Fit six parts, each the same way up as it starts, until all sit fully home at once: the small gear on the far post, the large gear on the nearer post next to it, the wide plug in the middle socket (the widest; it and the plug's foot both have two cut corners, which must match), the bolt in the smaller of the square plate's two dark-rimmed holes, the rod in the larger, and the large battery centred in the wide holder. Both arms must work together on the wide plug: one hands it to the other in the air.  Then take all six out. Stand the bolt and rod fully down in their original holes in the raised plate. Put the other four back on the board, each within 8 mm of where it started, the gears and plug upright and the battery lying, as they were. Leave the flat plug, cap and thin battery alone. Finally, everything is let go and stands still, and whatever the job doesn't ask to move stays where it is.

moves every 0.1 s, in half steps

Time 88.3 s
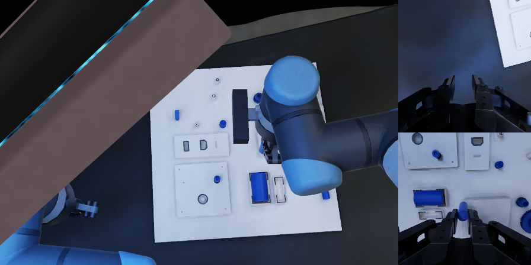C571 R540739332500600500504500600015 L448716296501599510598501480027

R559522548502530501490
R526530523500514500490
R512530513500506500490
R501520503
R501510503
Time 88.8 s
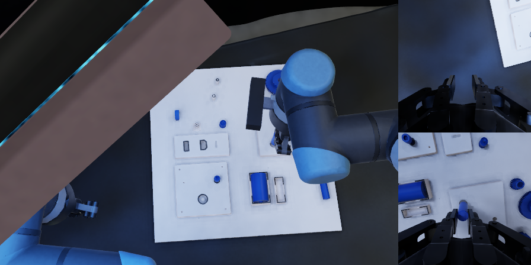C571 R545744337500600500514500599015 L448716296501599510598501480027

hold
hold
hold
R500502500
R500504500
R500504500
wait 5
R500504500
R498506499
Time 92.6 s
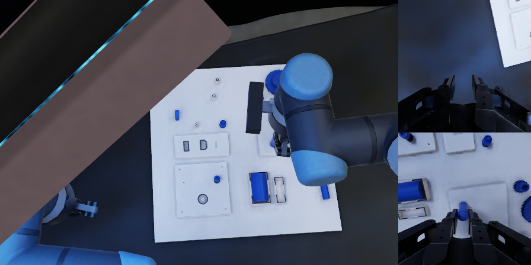C571 R545748337500600500511500599015 L448716296501599510598501480027

R500510500
R500512500
R500514500
R500510500
R500504500
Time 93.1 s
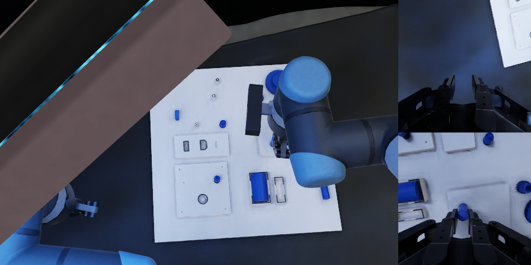C571 R545750337500600500511500599015 L448716296501599510598501480027

hold
hold
R500500500500500500516
R500500500500500500516
R500484500500500500516
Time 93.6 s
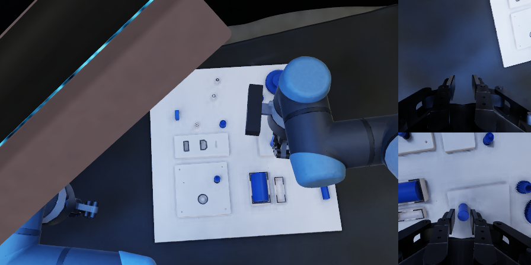C571 R545750337500600500511500599027 L448716296501599510598501480027

R500470500500500500507
R494448498500498500500
R491436496500496500500
R464452482502482501500
R441478469502470501500
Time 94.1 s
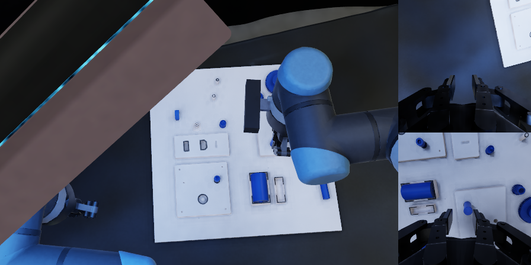C571 R541741334500600499505501600031 L448716296501599510598501480027

R406502449502452501500
R389506437502444501500
R384510433502442501500
R394512436502446501500
R425524456500462500500
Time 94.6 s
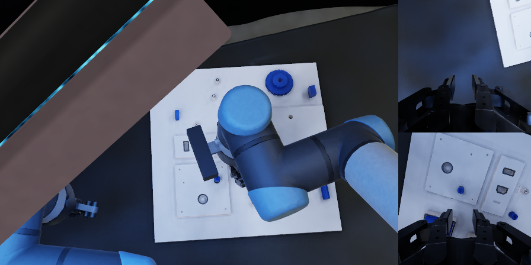C571 R518743320500600500465500593031 L448716296501599510598501480027

R449534472500474500500
R479538492500490500500
R491534496
R499520502
R498508499
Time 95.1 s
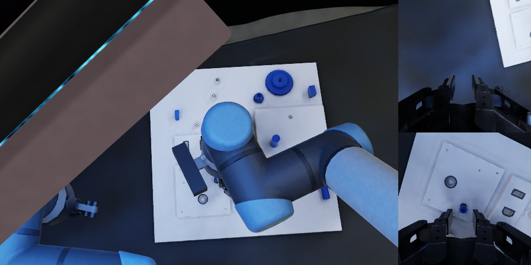C571 R514750318500600500458500591031 L448716296501599510598501480027

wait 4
R499506502
R499514502
R499520502
R498520499
R500516500
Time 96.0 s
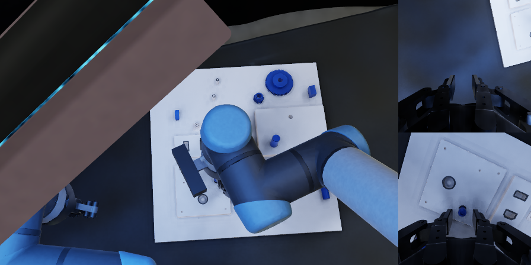C571 R514753318500600500457500590031 L448716296501599510598501480027

R500512500
R500506500
hold
R501502498500500500469
R501502498500500500469
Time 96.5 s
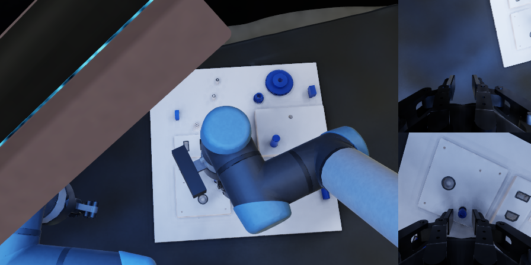C571 R514754318500600500457500590029 L448716296501599510598501480027

R500502500500500500471
R500500500500500500487
R500500500500500500488
R500500500500500500488
R499496502500500500488
R499492504
R499484504
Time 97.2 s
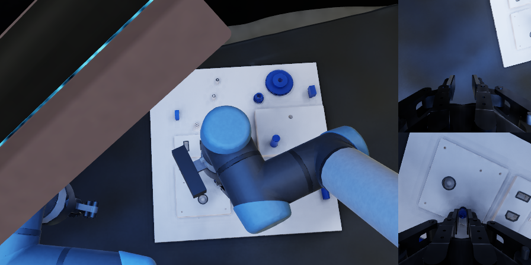C571 R514754318500600500457500590012 L448716296501599510598501480027

R499478504
R499460502
R499446504
R502426507
R505416510502502501490
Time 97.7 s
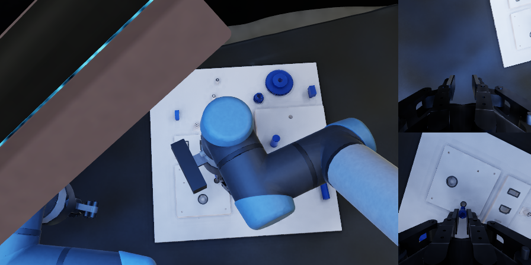C571 R514744318500600499457501590012 L448716296501599510598501480027

R530436528502512501490
R551462547502522501490
R583488574502534501490
R600492587502542501490
R613496596502546501490
